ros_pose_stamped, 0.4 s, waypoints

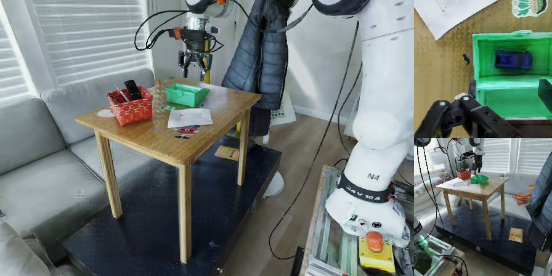R 655 -98 98, 0 19 -98, 100 4 1, 74. Camera 142 670 369, 43 -74 -52, -86 -51 0
pose: {position: {x: 0.6554, y: -0.0985, z: 0.0978}, orientation: {x: -0.689, y: -0.719, z: -0.069, w: 0.066}}
gripper: {position: 0.0744}

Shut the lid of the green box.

pose: {position: {x: 0.6428, y: -0.1197, z: 0.1030}, orientation: {x: -0.629, y: -0.680, z: -0.266, w: 0.266}}
